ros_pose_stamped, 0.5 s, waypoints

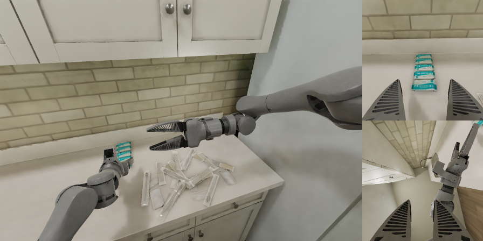R 443 122 353, -26 96 -2, -23 -8 -97, 57. L 582 338 100, 80 27 -53, 32 -95 0, 115. Base. Camera 52 22 651, 86 1 -50, 1 -100 -1
right_pose: {position: {x: 0.4425, y: 0.1220, z: 0.3527}, orientation: {x: -0.715, y: -0.007, z: 0.177, w: 0.676}}
right_gripper: {position: 0.0566}
left_pose: {position: {x: 0.5825, y: 0.3382, z: 0.1002}, orientation: {x: -0.864, y: -0.140, z: -0.477, w: 0.077}}
left_gripper: {position: 0.1147}
base: {forward: 0.0000, left: 0.0000, turn_left: 0.000}

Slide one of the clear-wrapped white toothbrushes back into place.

right_pose: {position: {x: 0.4426, y: 0.1220, z: 0.3524}, orientation: {x: -0.715, y: -0.007, z: 0.176, w: 0.676}}
right_gripper: {position: 0.0581}
left_pose: {position: {x: 0.5424, y: 0.2106, z: 0.0592}, orientation: {x: -0.894, y: -0.075, z: -0.440, w: 0.036}}
left_gripper: {position: 0.1159}
base: {forward: -0.0001, left: 0.0000, turn_left: 0.000}
